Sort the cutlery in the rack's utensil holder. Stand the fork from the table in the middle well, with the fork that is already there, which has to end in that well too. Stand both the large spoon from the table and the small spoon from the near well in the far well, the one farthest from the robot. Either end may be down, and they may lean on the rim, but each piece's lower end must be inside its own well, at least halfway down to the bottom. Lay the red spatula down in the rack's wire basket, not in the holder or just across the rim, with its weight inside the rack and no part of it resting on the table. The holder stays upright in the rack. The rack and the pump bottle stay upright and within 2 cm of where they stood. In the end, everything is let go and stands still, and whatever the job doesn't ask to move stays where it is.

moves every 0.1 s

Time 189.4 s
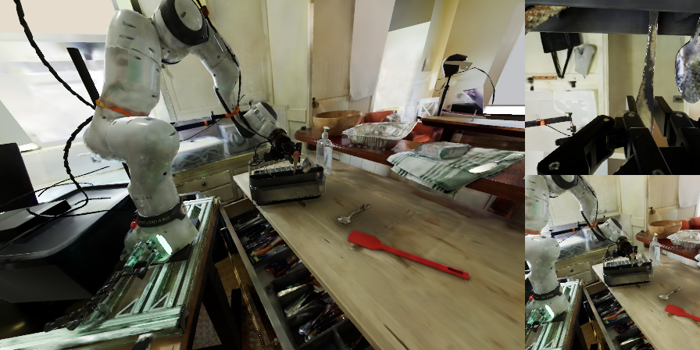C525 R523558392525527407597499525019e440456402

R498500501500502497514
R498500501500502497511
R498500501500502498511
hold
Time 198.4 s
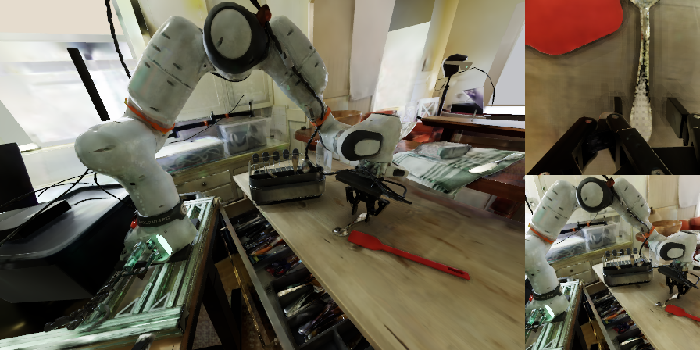C525 R576612373492600496448499586042e485478366

R499506498
R500506498
R500504498
R500503498
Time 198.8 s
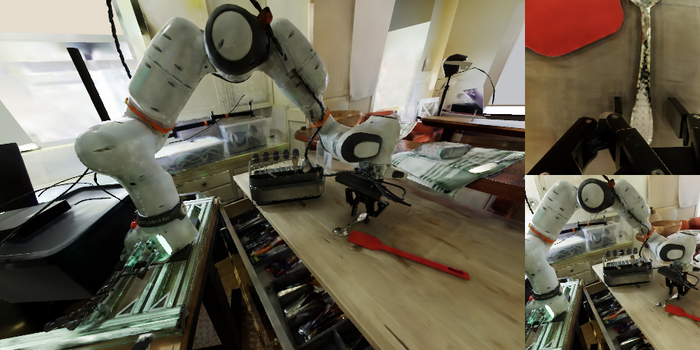C525 R576614373492600496448499585042e485479366

R500502499
hold
hold
R499501498
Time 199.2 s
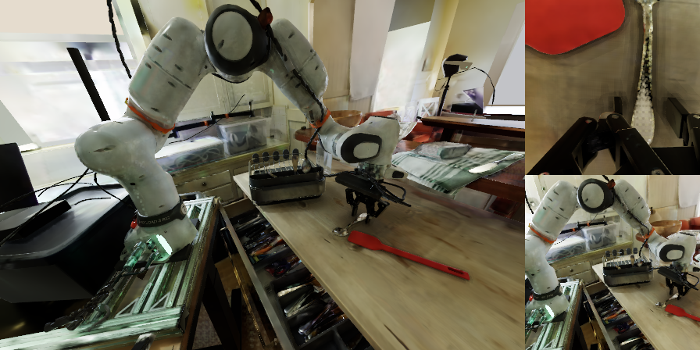C525 R577614373493600496448499585042e485479366

R498501498
R498500499
R497500499
R497500499
R497500499
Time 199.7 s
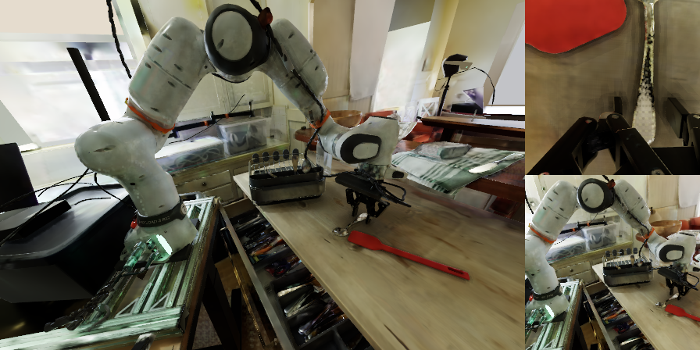C525 R577614372494600497448500586042e485479366

R497500499
R497500499
R497500499
R497500499
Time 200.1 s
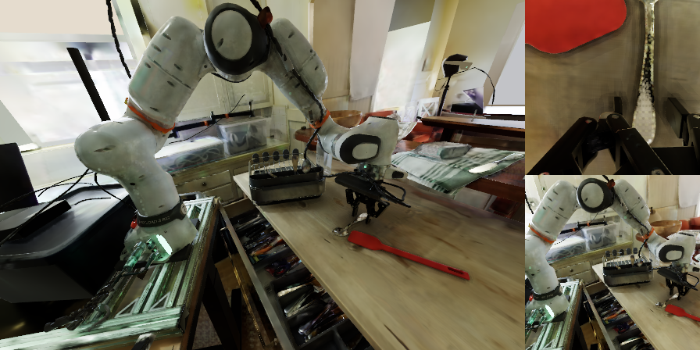C525 R577614372494600497448500585042e485478366

R497500499
R497500499
R497500499
R498500500
hold
